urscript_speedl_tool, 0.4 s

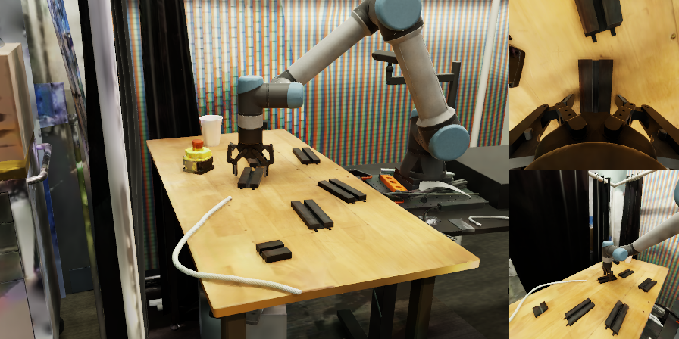R -13 512 1422, 0 100 0, 99 0 -12, 85. Camera 530, 0 33 94, 100 0 0

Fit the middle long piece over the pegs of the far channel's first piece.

speedl(in_tool([0.001, -0.002, -0.002, 0.00, 0.00, 0.00]), a=5)
rq_move(81)
